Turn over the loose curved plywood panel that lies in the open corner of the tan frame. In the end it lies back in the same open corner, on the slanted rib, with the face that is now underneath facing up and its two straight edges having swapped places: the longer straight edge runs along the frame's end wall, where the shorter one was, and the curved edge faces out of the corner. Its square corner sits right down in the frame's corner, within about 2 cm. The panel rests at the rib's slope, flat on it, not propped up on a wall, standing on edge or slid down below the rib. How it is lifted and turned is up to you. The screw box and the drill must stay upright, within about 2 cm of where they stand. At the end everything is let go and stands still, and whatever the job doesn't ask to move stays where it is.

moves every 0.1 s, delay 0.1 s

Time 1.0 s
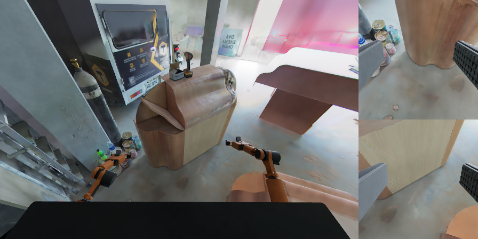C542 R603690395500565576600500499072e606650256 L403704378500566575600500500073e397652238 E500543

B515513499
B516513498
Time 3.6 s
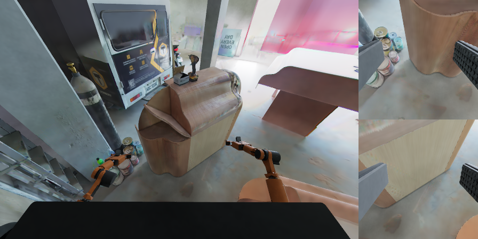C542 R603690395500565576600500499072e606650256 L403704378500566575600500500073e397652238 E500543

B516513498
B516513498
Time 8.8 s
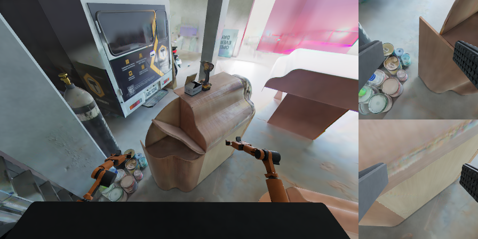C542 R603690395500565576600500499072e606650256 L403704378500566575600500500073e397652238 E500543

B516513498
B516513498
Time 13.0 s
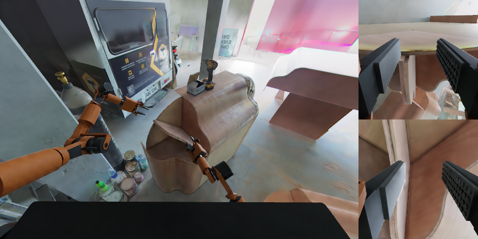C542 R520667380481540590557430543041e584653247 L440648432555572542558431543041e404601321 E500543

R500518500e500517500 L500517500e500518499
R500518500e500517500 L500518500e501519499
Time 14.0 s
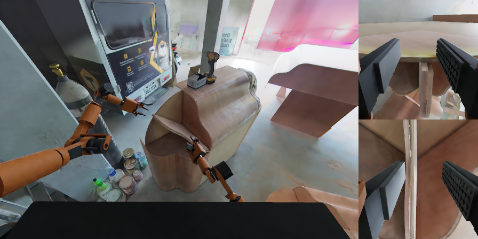C542 R520667380481540590557430543041e584653247 L440649431555572542557431544041e404601321 E500543

R500503500e500505501 L500503501e500505500
R500503500e500504500 L500504501e500505500
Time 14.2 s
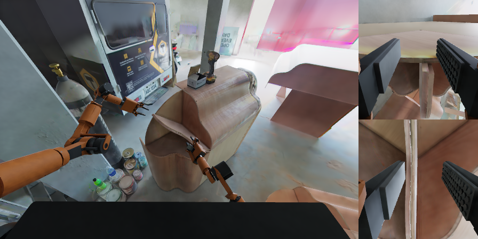C542 R520667380481540590557430543041e584652247 L440649432555572542557431544041e404601321 E500543

R500502500e500503500 L500502500e501504499
R500503500e500504500 L500502500e501506499
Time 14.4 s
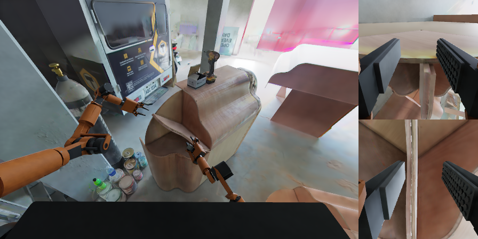C542 R520668380481540590557430543041e584653247 L440650432555572542557431544041e404601321 E500543

R500503500e500505500 L500503500e500506500
R500504500e500504500 L500504500e500505499
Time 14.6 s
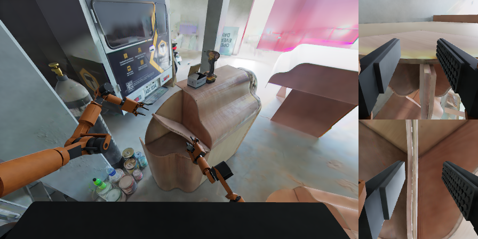C542 R520667379481540590557430543041e584652247 L440649432555572542557431544041e404601321 E500543

R500503500e500502500 L500503500e501504499
R501503500e500503500 L500503500e501505500
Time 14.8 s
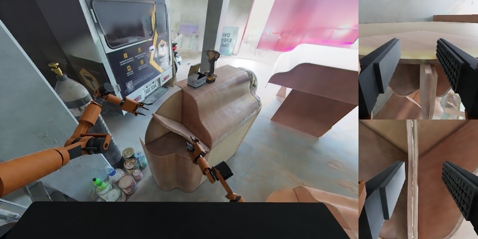C542 R520668380481540590557430543041e584653247 L440649432555572542557431544041e404601321 E500543

R500502500e500504500 L500503500e500505500
R500502500e499505501 L500503500e500506500
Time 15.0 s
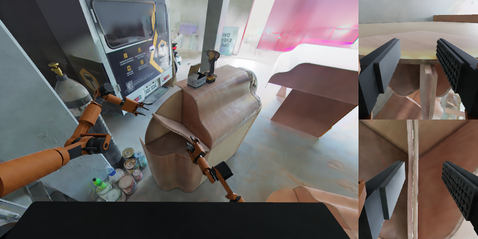C542 R520668380481540590557430543041e584653247 L440649432555572542557431544041e404601321 E500543

R500503500e499506501 L500503500e501507500
R500504500e500505500 L500503501e501505500
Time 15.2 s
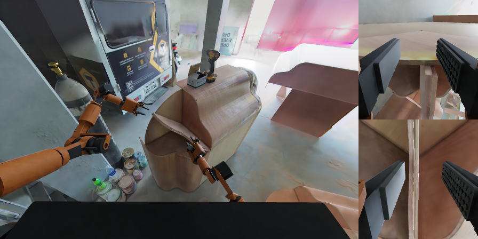C542 R520667379481540590557430543041e584652247 L440649432555572542557431543041e404601321 E500543

Re500502500 Le500503500
Re499502500 Le500503499
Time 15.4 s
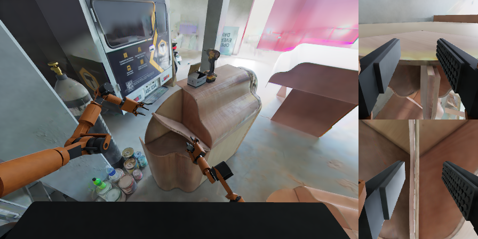C542 R520668379481540590557430543041e584653247 L440649432555572542557431544041e404601321 E500543

Re499502500 Le501504499
Re500502501 Le501504499
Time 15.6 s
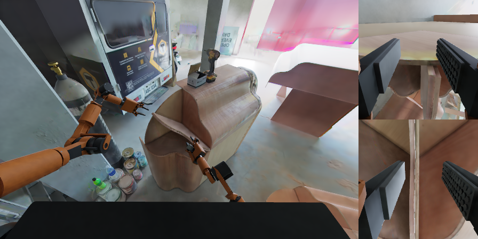C542 R520667379481540590557430543041e584653247 L440649432555572542557431544041e404601321 E500543

Re500502501 Le500504499
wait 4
L505503500
L509504499
L514506499501500499500
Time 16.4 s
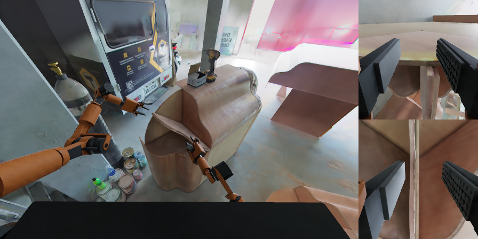C542 R520667379481540590557430543041e584653247 L442650432555572542557431544041e404602321 E500543

L517509498
L515508496
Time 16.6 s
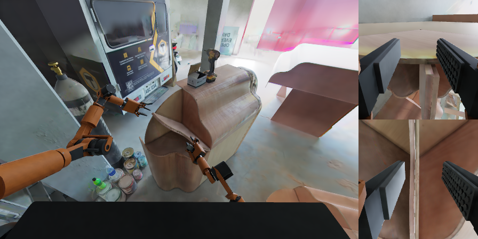C542 R520667379481540590557430543041e584653247 L445651431556571543557430543041e406603320 E500543

L512504495
L509502494
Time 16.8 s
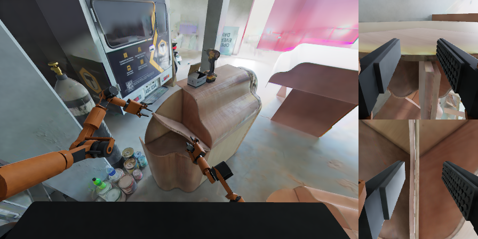C542 R520667379481540590557430543041e584653247 L447652431556571543557430543041e407605319 E500543

L507502492
L507502490
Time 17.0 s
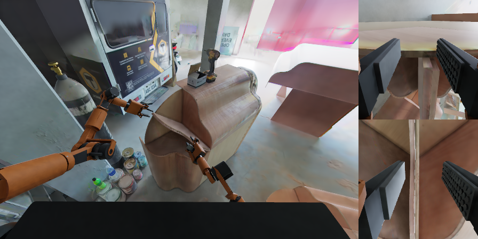C542 R520667379481540590557430543041e584653247 L449652430556571543557430543041e409607318 E500543

L509502489
L510501486
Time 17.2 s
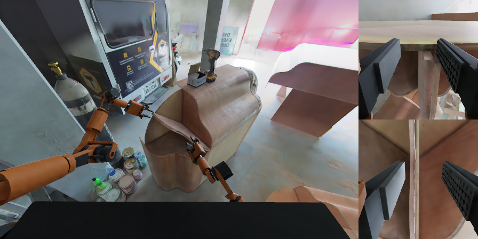C542 R520667379481540590557430543041e584653247 L450652428556571543556430543041e410609316 E500543

L509500484e500519487
L509497480e498520486
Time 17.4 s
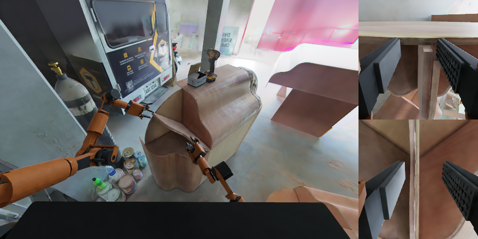C542 R520667379481540590557430543041e584653247 L451651425555571545556429543041e411613314 E500543

L507495477
L507494475
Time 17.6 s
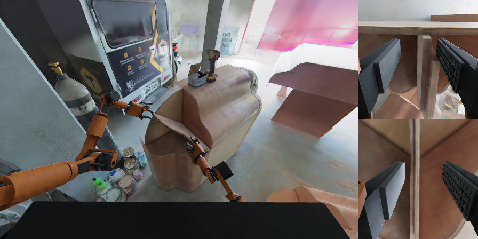C542 R520667379481540590557430543041e584653247 L452649422555570545556429543041e411616312 E500543

L506493475
L507493474
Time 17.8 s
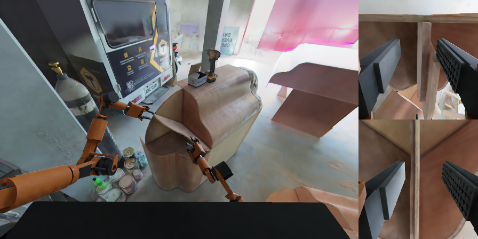C542 R520667379481540590557430543041e584653247 L453647418555570545556429543041e412619309 E500543

L506493475e495515488
L506492475e492514489
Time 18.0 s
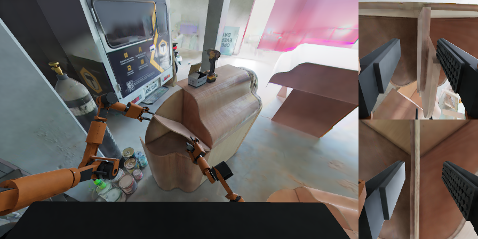C542 R520667379481540590557430543041e584653247 L454644412555570545555429544041e411623306 E500543

L505492476
L505495481
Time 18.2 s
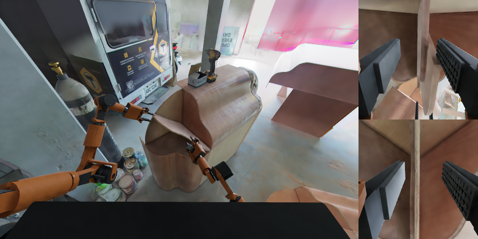C542 R520667379481540590557430543041e584653247 L455643408555570545556429543041e411624305 E500543

L504497486
L503499492
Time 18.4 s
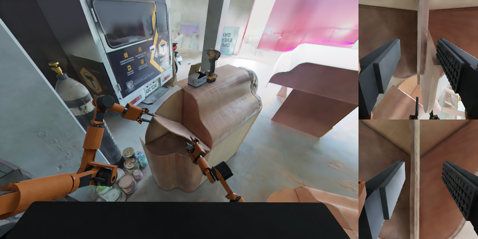C542 R520667379481540590557430543041e584653247 L456641405555570545556429543041e411626303 E500543

L502501496e494503498
L502502498e494502499
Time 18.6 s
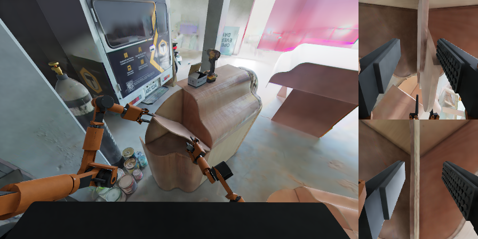C542 R520667379481540590557430543041e584653247 L456641404555570545556429543041e411626303 E500543

L501502498
L501502498
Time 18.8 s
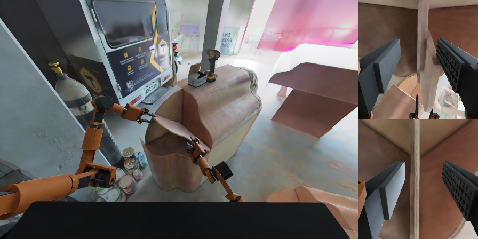C542 R520667379481540590557430543041e584653247 L456641403555570545556429543041e410626303 E500543

L502502498
L502502498
L501502498
R499506506 L502502499
R497511512500499500500 L502502499
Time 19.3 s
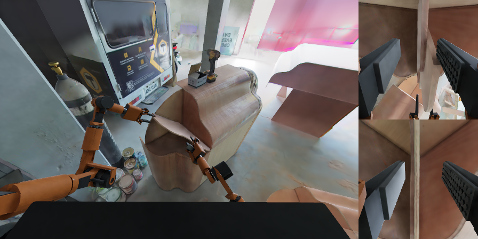C542 R520668380481540590557430543041e584653247 L456641403555570545556429543041e410626303 E500543

R496513519 L501502498
R495514524 L502502498
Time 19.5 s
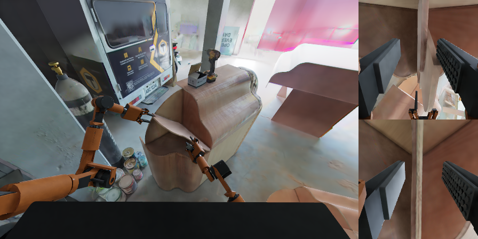C542 R520671383481540590556430543041e584652250 L456641403555570545556429543041e410626303 E500543

R495513524501499500490 L502502498
R495510524501499500490 L501502498
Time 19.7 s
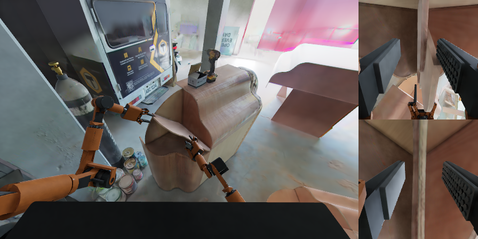C542 R518674388480540590556430544039e583651254 L456641403555570545556429543041e410626303 E500543

R497507519500500500488 L502502499
R497505513 L502502499
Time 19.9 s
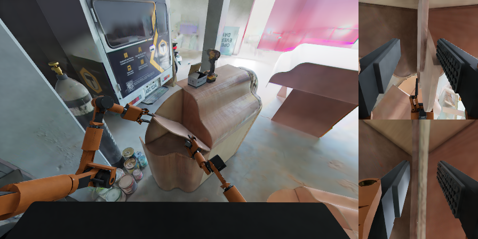C542 R517676394480539590556429544029e582650258 L456641403555570545556429543041e410626303 E500543

R499502506500500500471 L501502498
R500500502500500500474 L501502498
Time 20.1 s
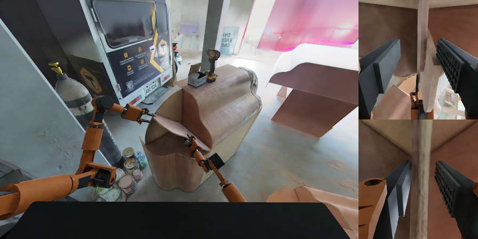C542 R517677395480540590556430544020e582650259 L456641403555570545556429543041e410626303 E500543

R500500500500500500486 L502502499
R500500500500500500492 L502502499
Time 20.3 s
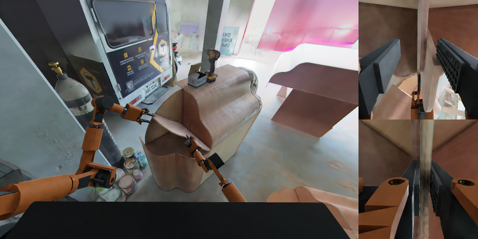C542 R517677395480540589556430544008e582650260 L456641403555570545556429543041e410626303 E500543

R501500500500500500492 L501502498
R501501500500500500492 L501502498
L502502498
L502502499
L501502499
L501502498
L502502498
L502502498
L501502499
L501502499
R501496499 L495498502
R502493497 L490495506
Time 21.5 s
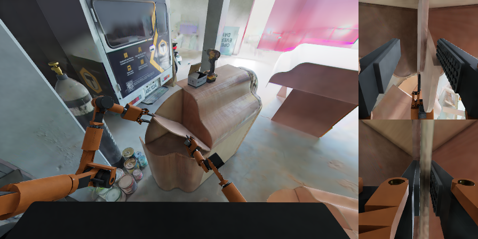C542 R517677395480540589556430544008e582650260 L456641403556570544556429543041e409626303 E500543

R504482493498503500492 L481487511
R506474489497505499493 L473479516
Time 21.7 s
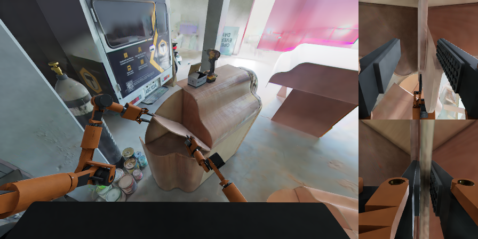C542 R518676394481541589556430544008e582650259 L454640404556571542557430543041e408624305 E500543

R506461484495506501493 L471472517
R509452481493507502493 L471468517
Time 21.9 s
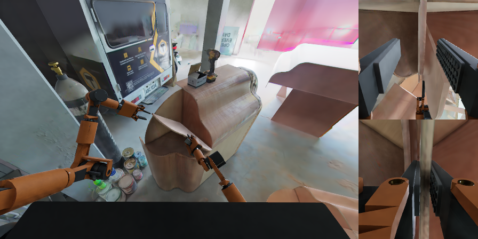C542 R519667390485545588557431545008e578650258 L446634408556571542557430543041e403619310 E500543

R511448480493509506493 L472467516
R511447480493509510493 L473468515
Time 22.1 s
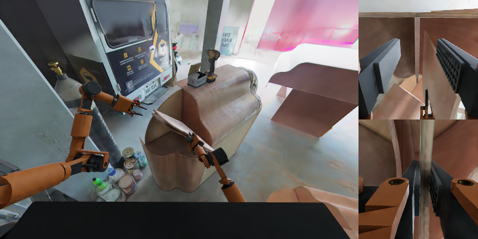C542 R521659386488549587561435545008e574649259 L442629411556571542557430543041e400614313 E500543

R511451481493510513493e480492511 L480476511
R511455482494512515493e482490515 L486483508
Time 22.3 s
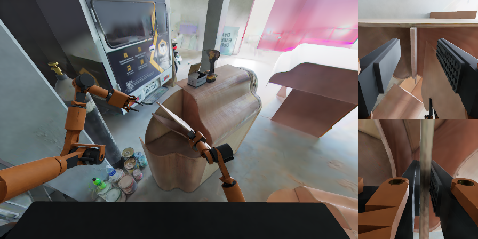C542 R523648382490553585569442544008e569647260 L437623414556571543557430543041e397609316 E500543

R510462486495514517493 L493491504
R508467488494515518493 L498497501
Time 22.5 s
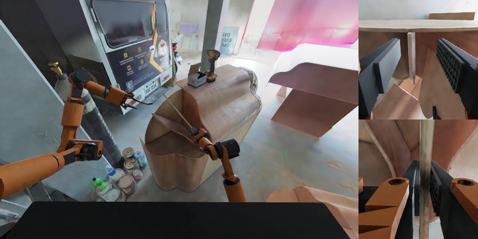C542 R526640379492555583579453539008e565645262 L434620415556571543557430543041e395606317 E500543

R507472488494516519493e480487516
R506473488495517520493e487487520
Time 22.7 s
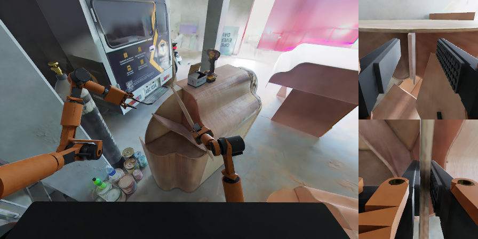C542 R527634376494558581589466531008e559642264 L434620415556571543557430543041e395606318 E500543

R506477491496515518493
R504480492496515520493
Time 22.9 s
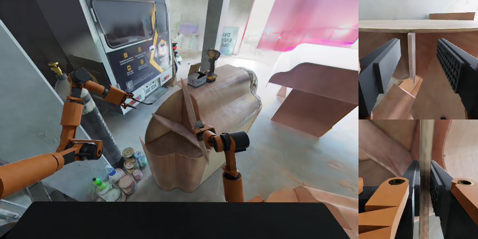C542 R529627373496561579597483518008e554639268 L434620415556571543557430543041e395606318 E500543

R502486492497514521493e494494506
R500490493499513522493e504500506
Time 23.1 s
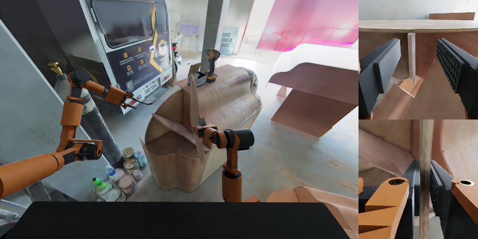C542 R529624371495562578600501506008e552637269 L434620415556571543557430543041e395606318 E500543

R502493495500513521493
R502494495500513522493
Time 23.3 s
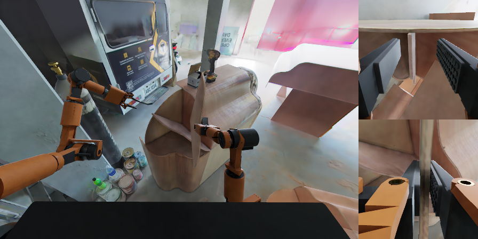C542 R530623371494562579599512499008e552637269 L434620415556571543557430543041e395606318 E500543

R501494495500513522493e501503495
R501494495500513522493e507504499
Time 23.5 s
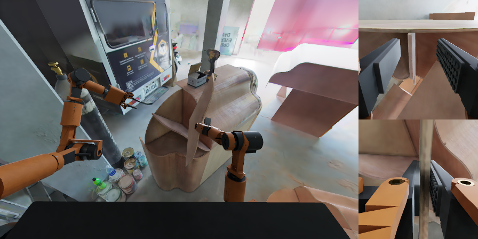C542 R530622369491560579595529488008e550637266 L434620415556571543557430543041e395606318 E500543

R501495497500513520493
R500496497499514521493
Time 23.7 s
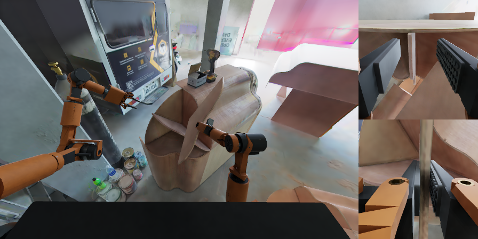C542 R531621369490559580585547476008e550638264 L434620415556571543557430543041e395606318 E500543

R498499497499514522493e501503493
R498500499500514522493e508506496
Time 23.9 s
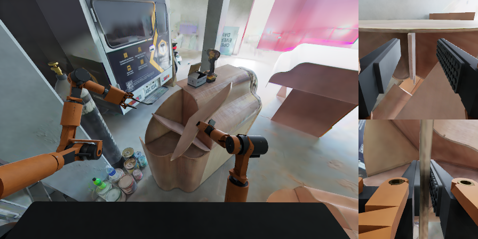C542 R530620368489558581576557469008e549638262 L434620415556571543557430543041e395606318 E500543

R499501500500513520493
R498501500499513520493
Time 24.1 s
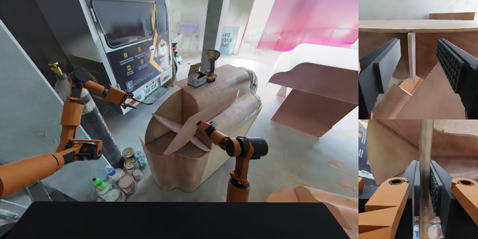C542 R530621368489556582562568462008e550639261 L434620415556571543557430543041e395606318 E500543

R497503500498514521493e499502492
R497503500498514521493e505504496
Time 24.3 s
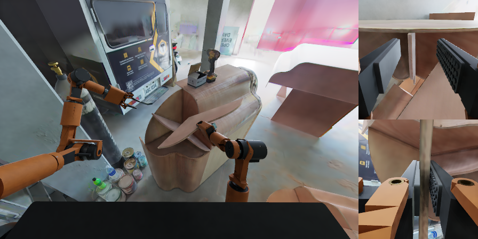C542 R529621368489555583546577455008e548639257 L434620415556571543557430543041e395606318 E500543

R497505503499514520493
R495507504499515520493
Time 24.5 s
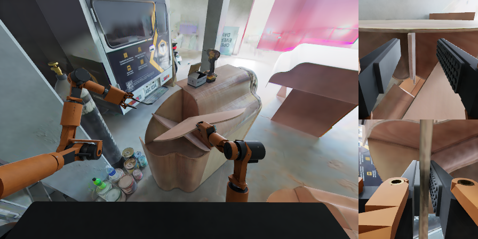C542 R529622368489555583528582450008e548639256 L434620415556571543557430543041e395606318 E500543

R491514506497514520493e498501492
R489519509496514520493e503503498
